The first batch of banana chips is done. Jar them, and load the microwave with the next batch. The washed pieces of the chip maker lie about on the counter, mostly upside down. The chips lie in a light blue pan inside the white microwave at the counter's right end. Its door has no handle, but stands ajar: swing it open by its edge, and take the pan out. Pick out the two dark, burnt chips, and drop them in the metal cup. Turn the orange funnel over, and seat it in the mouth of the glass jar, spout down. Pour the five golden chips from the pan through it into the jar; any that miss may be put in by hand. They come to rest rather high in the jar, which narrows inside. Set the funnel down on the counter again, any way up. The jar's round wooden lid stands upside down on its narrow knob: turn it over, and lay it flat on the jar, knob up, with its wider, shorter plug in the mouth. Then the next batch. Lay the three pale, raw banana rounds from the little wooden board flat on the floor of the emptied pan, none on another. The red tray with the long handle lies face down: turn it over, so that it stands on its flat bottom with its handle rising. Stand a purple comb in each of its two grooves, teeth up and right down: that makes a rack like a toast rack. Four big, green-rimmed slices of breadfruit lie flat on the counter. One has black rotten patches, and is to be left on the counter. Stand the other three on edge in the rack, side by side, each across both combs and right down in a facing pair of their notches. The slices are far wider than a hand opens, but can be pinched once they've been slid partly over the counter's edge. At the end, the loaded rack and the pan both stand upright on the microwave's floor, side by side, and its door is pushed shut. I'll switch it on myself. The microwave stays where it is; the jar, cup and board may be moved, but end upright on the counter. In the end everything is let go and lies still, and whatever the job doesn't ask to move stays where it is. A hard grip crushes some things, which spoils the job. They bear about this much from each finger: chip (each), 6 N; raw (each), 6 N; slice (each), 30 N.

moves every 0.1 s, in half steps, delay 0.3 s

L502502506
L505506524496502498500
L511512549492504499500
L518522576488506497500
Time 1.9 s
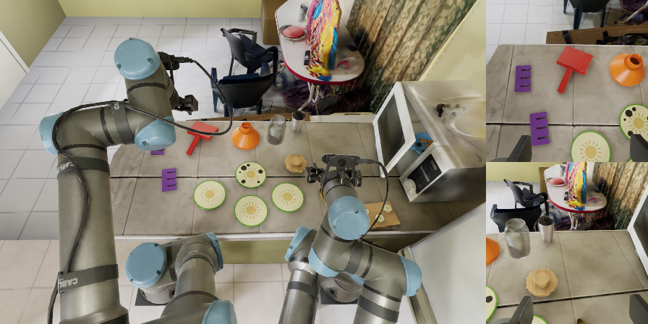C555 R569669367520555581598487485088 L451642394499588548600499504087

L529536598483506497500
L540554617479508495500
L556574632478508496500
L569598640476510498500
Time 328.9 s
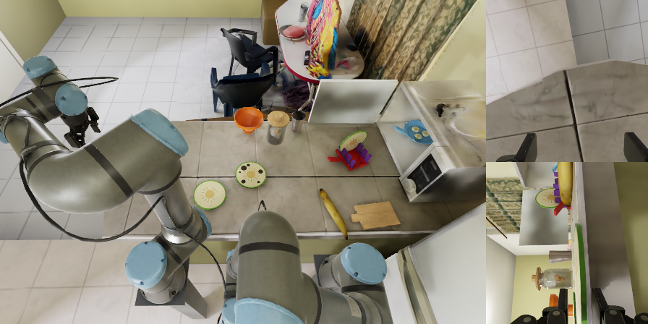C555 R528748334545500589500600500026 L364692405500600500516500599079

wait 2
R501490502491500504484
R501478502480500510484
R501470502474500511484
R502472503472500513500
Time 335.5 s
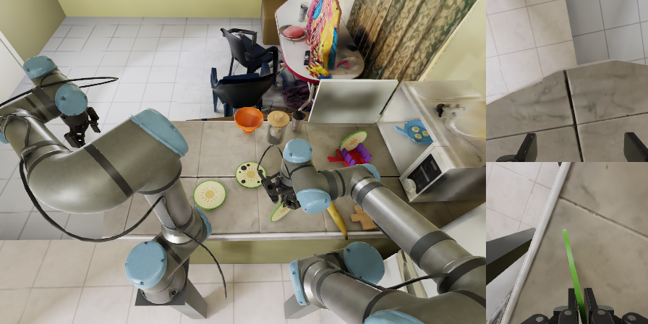C555 R540721359501600499457501590010 L364692405500600500516500599079

hold
hold
hold
R500500500500500500495
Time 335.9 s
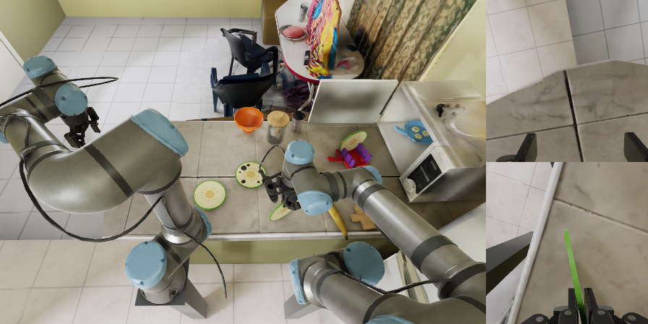C555 R541721358500600500464500593010 L364692405500600500516500599079

R500500500500500500495
R500500500500500500495
hold
hold
hold
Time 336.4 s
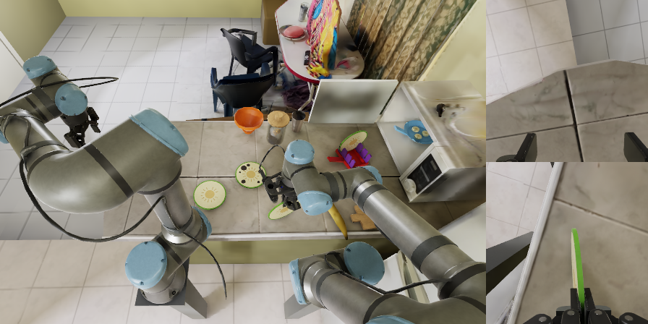C555 R541721358500600500464500593006 L364692405500600500516500599079

R500488500
R500476500
R500466503
R500474503
R500486500
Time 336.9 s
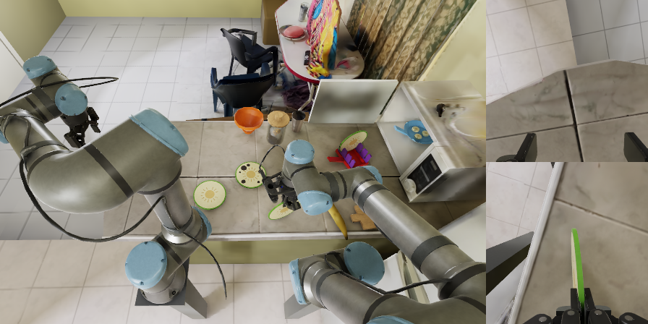C555 R541721358500600500464500593006 L364692405500600500516500599079

R500496500
hold
hold
hold
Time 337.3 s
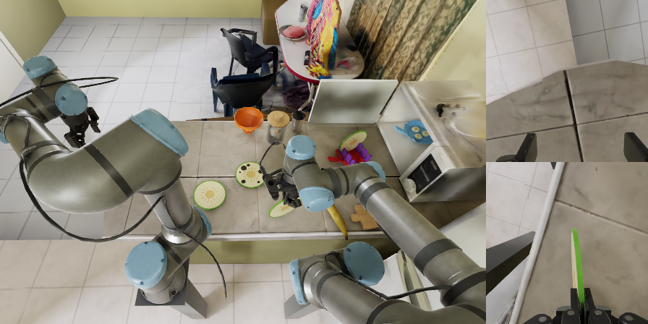C555 R541717359500600500464500593006 L364692405500600500516500599079

R506494515
R521478556
R549460615
R586446670
R633442705
R681446720
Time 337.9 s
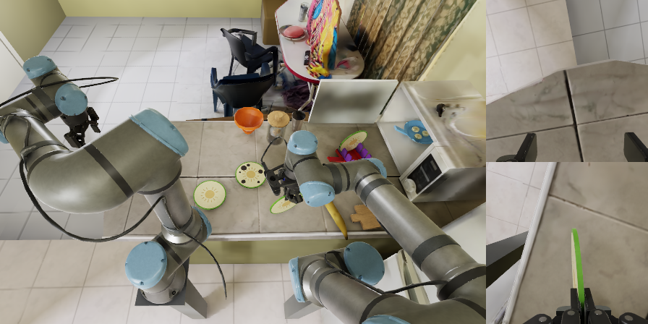C555 R543714365500600500464500593006 L364692405500600500516500599079

R725454713
R655476630
R672484608
R699490598
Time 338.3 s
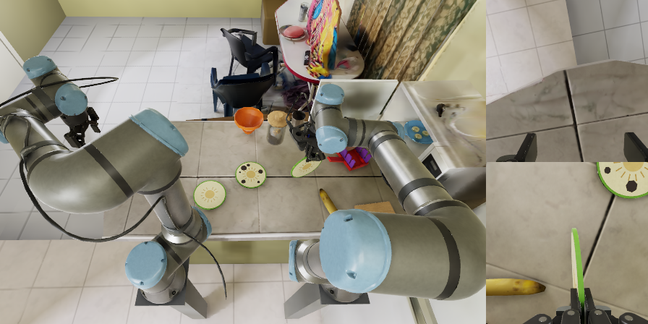C555 R569704402500600500464500593006 L364692405500600500516500599079

R760490611
R711500567
R636502535
R559502514
